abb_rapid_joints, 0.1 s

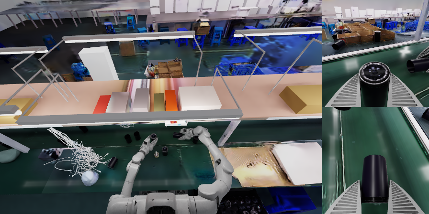R joints -28 -50 -47 -80 5 -20 59, 638 -194 69, 32 47 -83, 94 -22 24, 64. L joints 81 13 9 -130 -8 51 -9, 585 78 147, 83 -36 -42, -40 -92 0, 67. Camera -46 -21 1320, 66 1 -75, -2 -100 -3
T_ROB_R: MoveAbsJ [-27.9,-49.7,-46.9,-80.2,4.9,-19.7,58.8], vmax, fine, tool0;
T_ROB_R: g_MoveTo 63.5;
T_ROB_L: MoveAbsJ [81.2,13.0,9.5,-130.4,-7.5,51.2,-9.0], vmax, fine, tool0;
T_ROB_L: g_MoveTo 66.9;

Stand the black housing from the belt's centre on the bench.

T_ROB_R: MoveAbsJ [-27.9,-51.0,-47.1,-83.1,4.1,-20.7,59.1], vmax, fine, tool0;
T_ROB_R: g_MoveTo 23.0;
T_ROB_L: MoveAbsJ [81.3,13.1,9.4,-130.5,-7.8,51.3,-9.2], vmax, fine, tool0;
T_ROB_L: g_MoveTo 26.0;
